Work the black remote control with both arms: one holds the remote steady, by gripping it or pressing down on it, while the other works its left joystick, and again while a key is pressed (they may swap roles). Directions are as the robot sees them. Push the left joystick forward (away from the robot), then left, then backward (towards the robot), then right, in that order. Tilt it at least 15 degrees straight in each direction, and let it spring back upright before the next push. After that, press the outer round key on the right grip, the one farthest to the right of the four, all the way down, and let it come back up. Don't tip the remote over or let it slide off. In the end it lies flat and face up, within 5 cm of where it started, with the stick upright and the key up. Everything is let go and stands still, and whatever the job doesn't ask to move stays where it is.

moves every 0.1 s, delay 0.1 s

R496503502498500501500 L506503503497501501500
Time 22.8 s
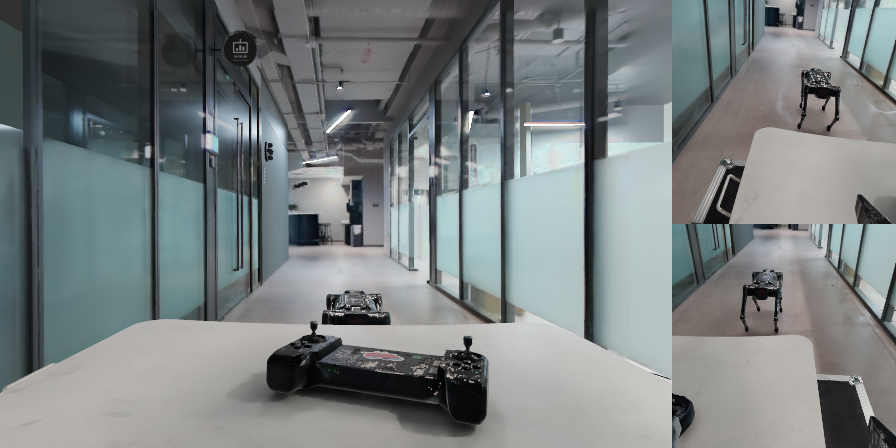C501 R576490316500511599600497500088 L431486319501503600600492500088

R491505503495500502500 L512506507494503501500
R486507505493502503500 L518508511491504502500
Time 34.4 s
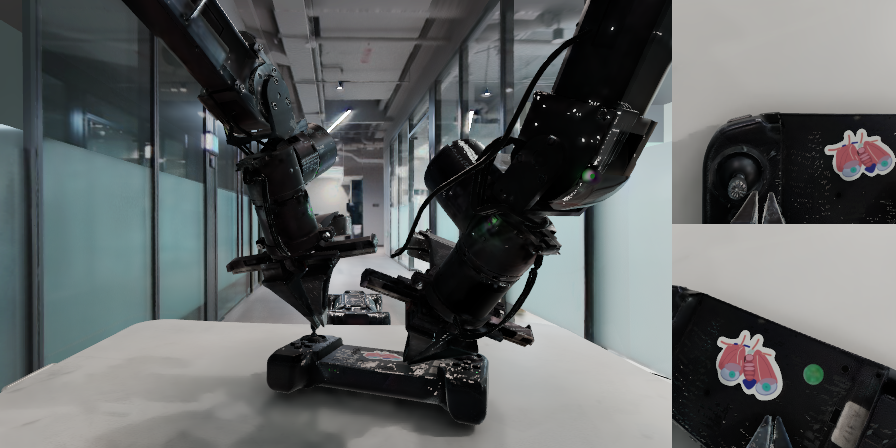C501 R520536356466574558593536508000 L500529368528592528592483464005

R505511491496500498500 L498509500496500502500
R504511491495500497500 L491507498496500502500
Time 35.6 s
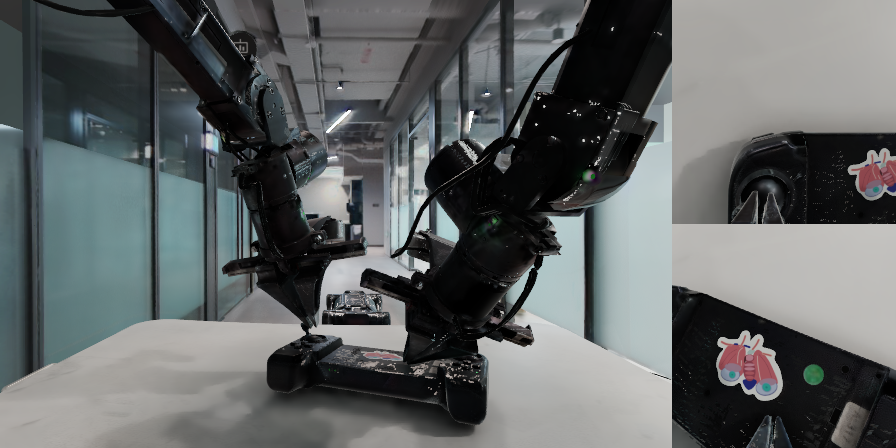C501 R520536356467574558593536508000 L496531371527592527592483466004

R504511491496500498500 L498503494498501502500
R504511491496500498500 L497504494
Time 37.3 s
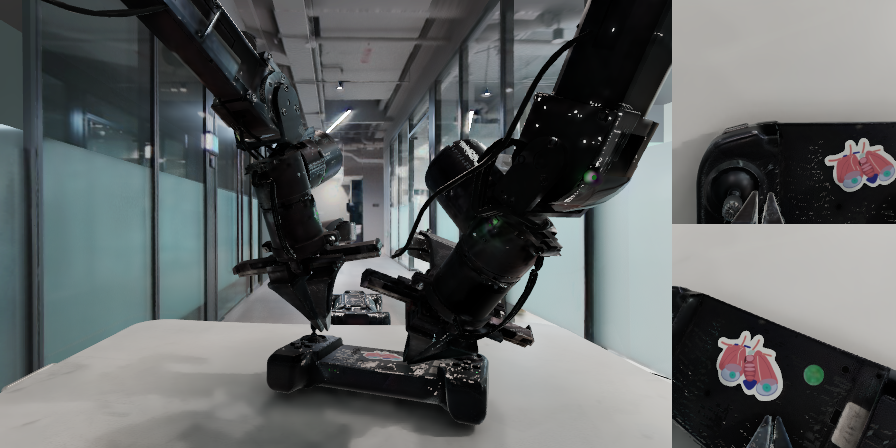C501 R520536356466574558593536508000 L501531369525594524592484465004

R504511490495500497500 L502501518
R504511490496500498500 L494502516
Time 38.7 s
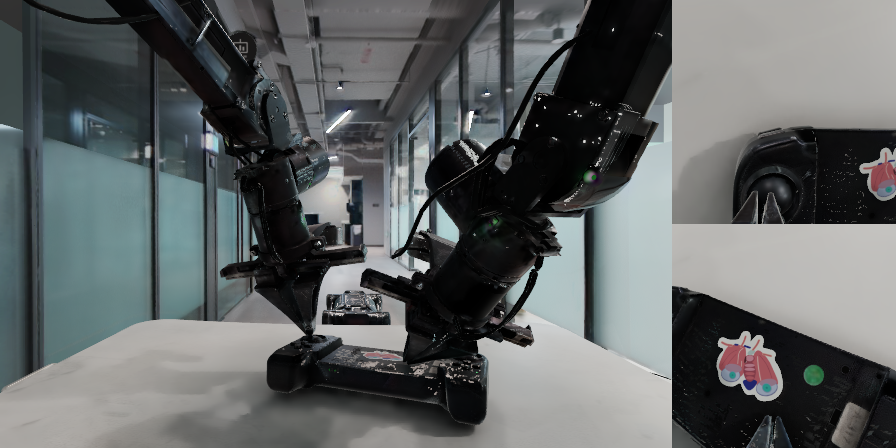C501 R520536356466574558593536508000 L495532370524594525593485467004

R504511490495500498500 L503498496
R504511490495500498500 L503498497
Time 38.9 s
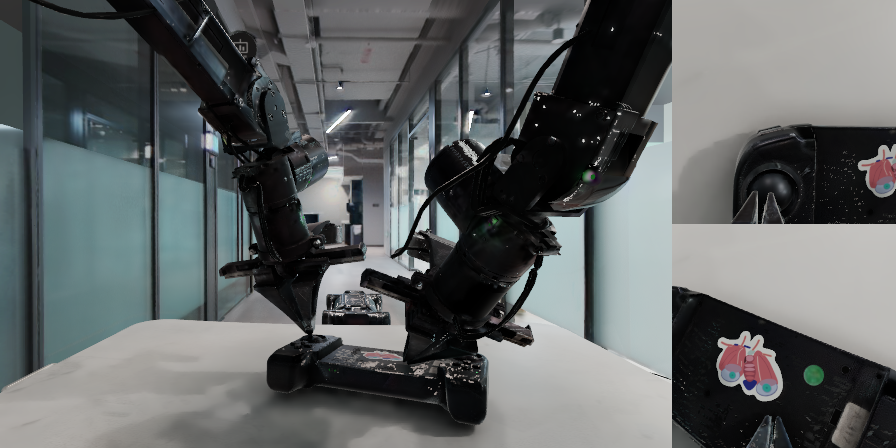C501 R520536356466574558593536508000 L495532370524594525593485467004

R505511491495500497500 L503498497
R505511491495500497500 L504498496
R505511491495500497500 L503498497
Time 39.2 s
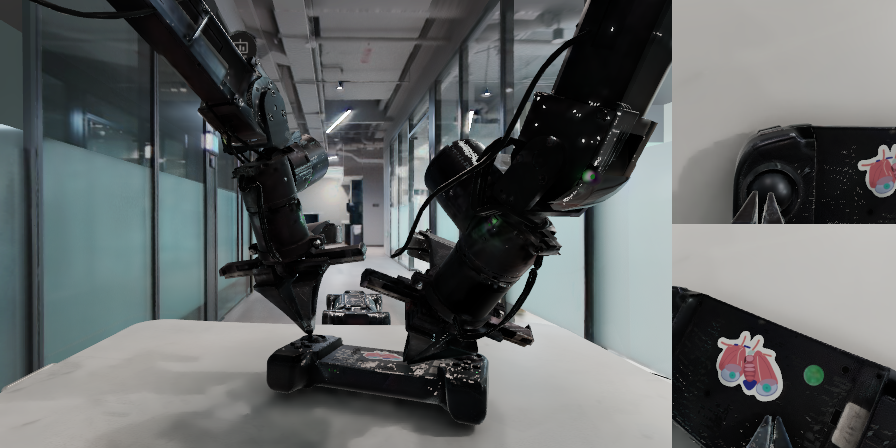C501 R520536356466574558593536508000 L495532370525594525593485467004

R504511490496500498500 L503499497
R504511490496500498500
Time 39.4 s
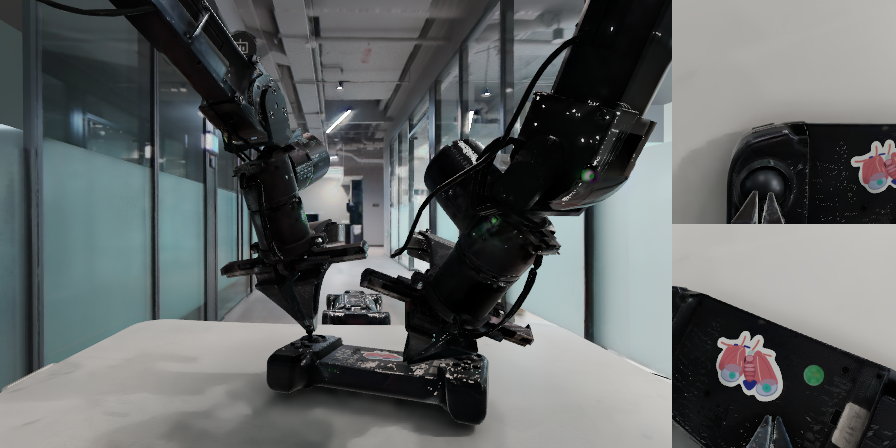C501 R520536356466574558593536508000 L496531369526594525593484466004

R504511491495500498500
R504511491495500497500
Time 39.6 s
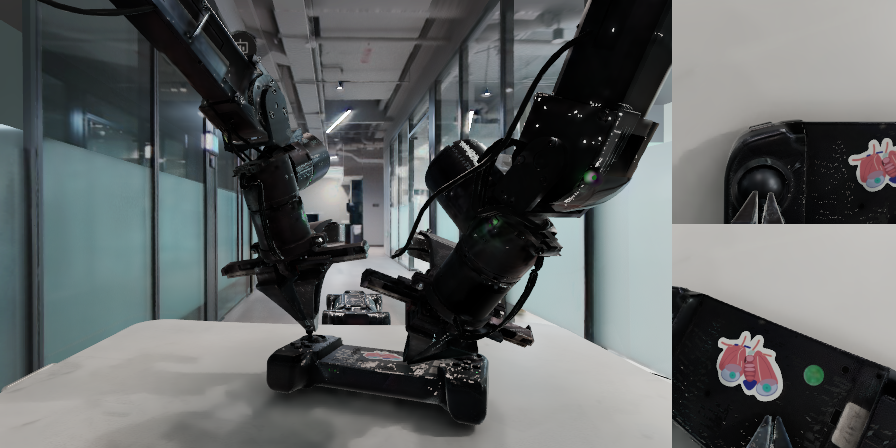C501 R520536356466574558593536508000 L496531369526593525593484466004

R505511490495500497500
R505511490495500497500
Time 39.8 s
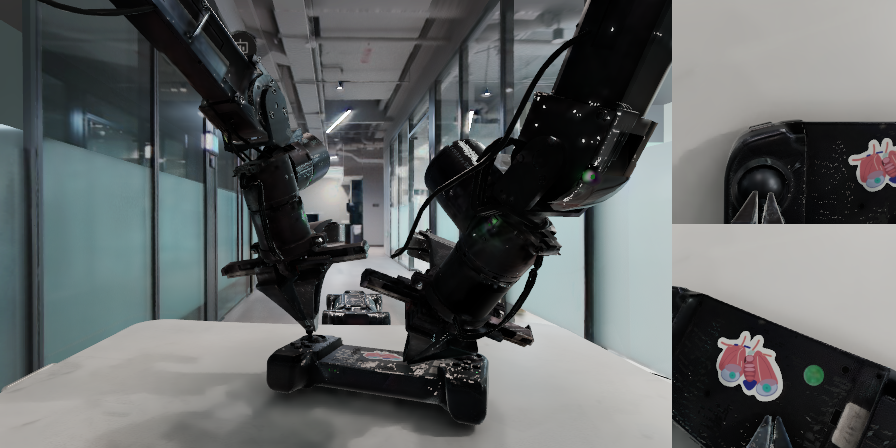C501 R520536356466574558593536508000 L496531369526593525593484466004

R504511490495500498500
R504511490495500498500 L502500508
R504511490495500498500 L504501515
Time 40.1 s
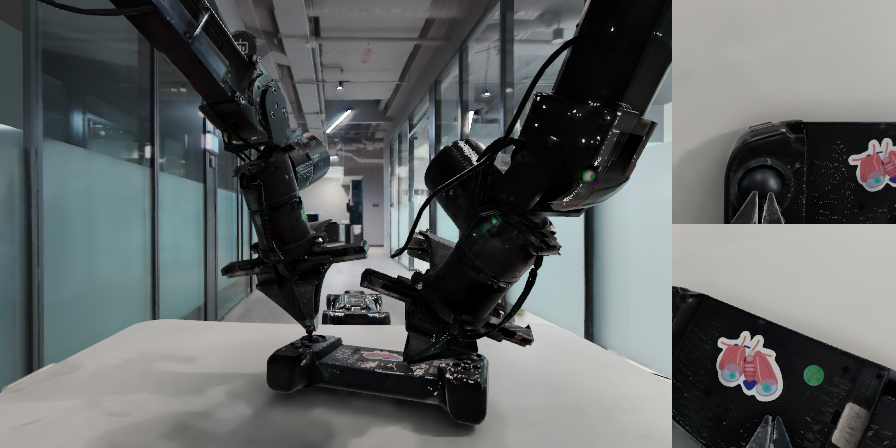C501 R520536356466574558593536508000 L496531370526594524593484466004

R505511491495500497500 L502502519
R505511491495500497500 L497505517
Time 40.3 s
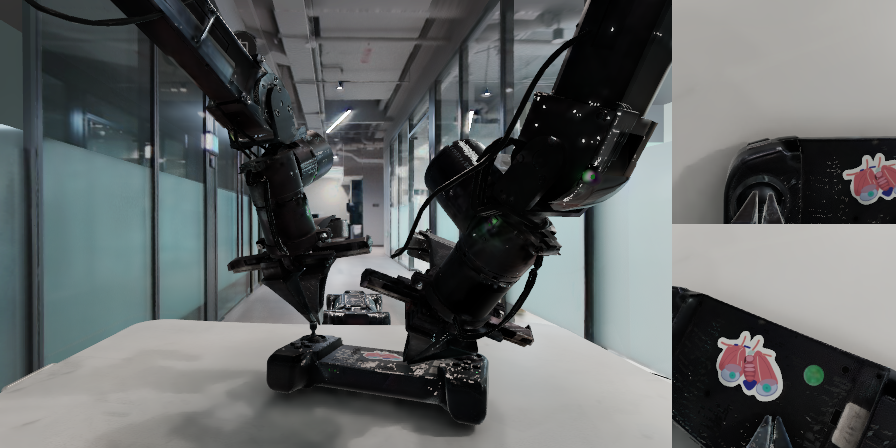C501 R520536356466574558593536508000 L498531373526593525592483465004

R505511490495500497500 L490504509
R504511490496500498500 L484502504
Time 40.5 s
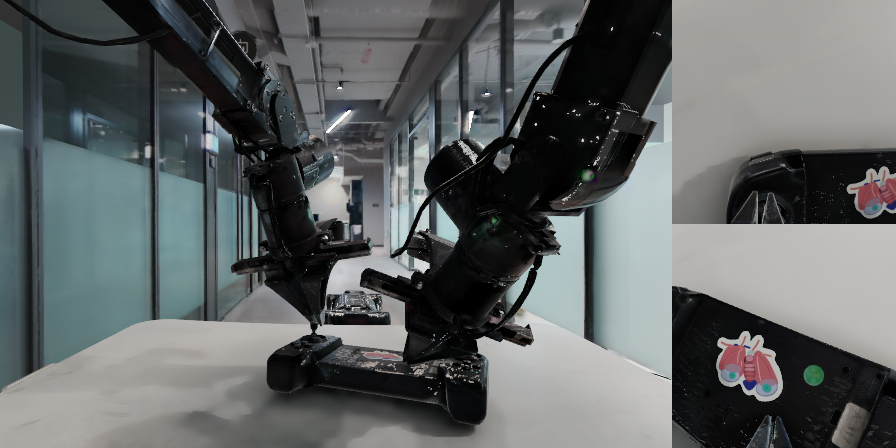C501 R520536356466574558593536508000 L497531375526594524592483465004

R504511490496500498500 L484501494
R504511490495500498500 L488497491
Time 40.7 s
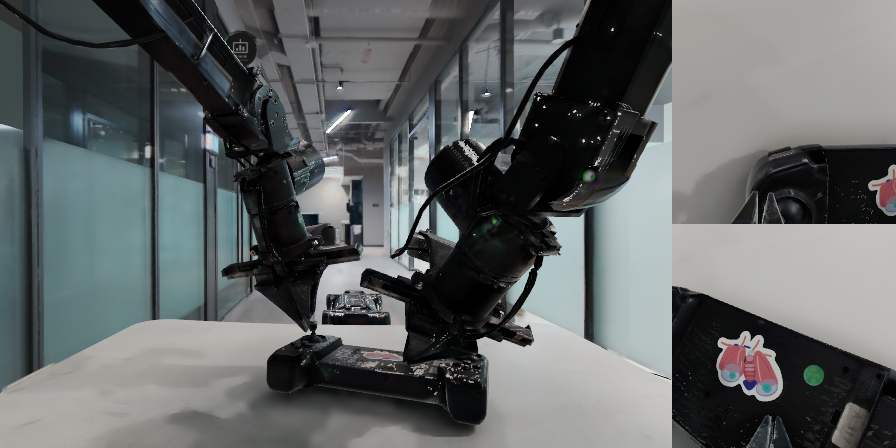C501 R520536356466574559593536508000 L492533373525594522593484466004

R504511491495500497500 L495495495503500499500
R505511491495500497500 L503496500503500498500
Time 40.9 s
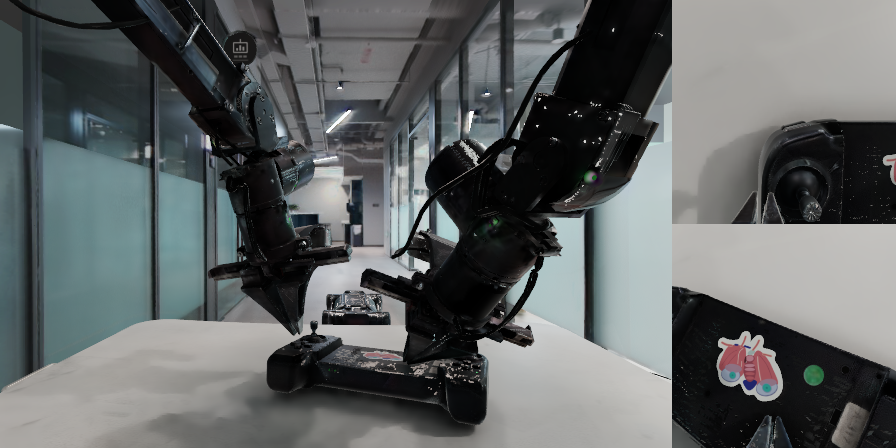C501 R520536356466574558593536508000 L491532370525594522593483466004

R505511490495500497500 L507497501
R504511490495500498500 L509497501
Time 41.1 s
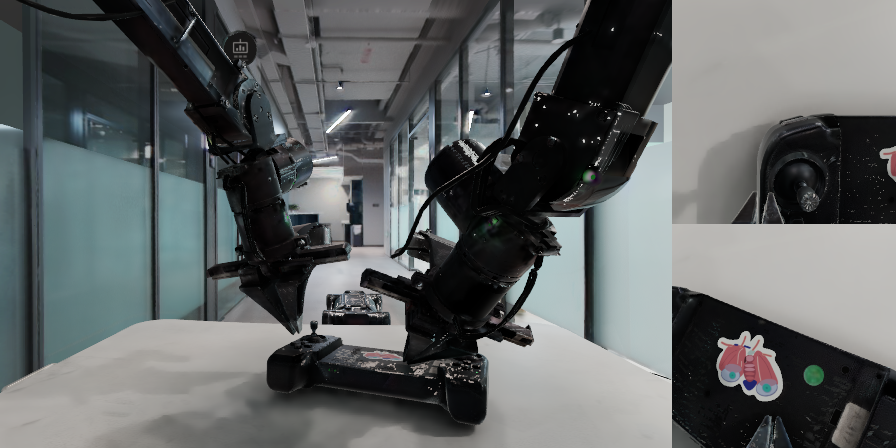C501 R520536356466574558593536508000 L492532369526594522592483465004

R504511490495500498500 L509496501
R504511490495500497500 L506496503
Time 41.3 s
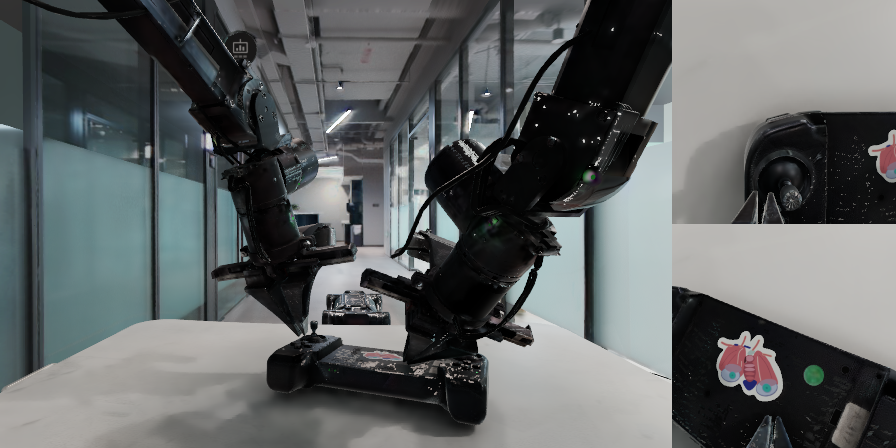C501 R520536356466574558593536508000 L493532369526594522592483464004

R505511491495500497500 L506497504
R505511490495500497500 L508497503
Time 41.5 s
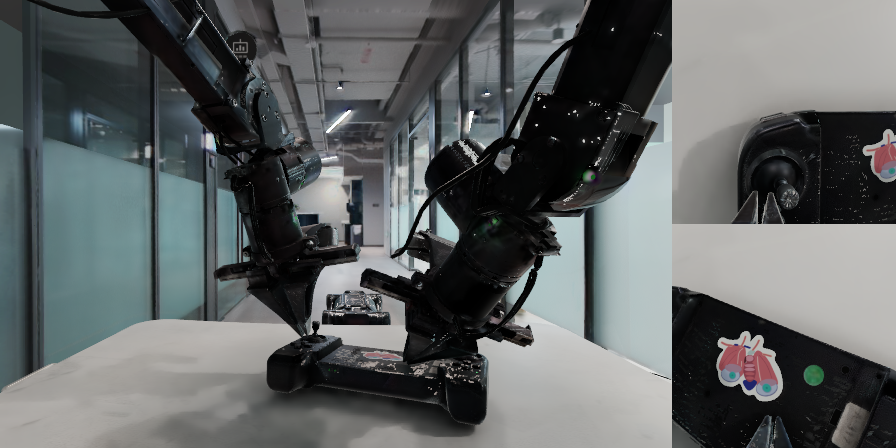C501 R520536356466574558593536508000 L494532368526594522592483465004

R504511490495500498500 L510496503
R504511490495500498500 L508497504
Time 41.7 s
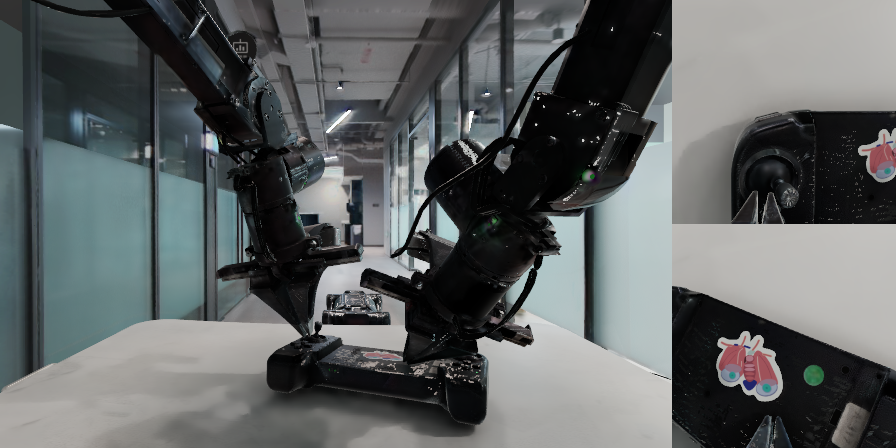C501 R520536356466574558593536508000 L495532368525594523592483465004

R504511490495500498500 L505497504
R505511491496500497500 L503499504
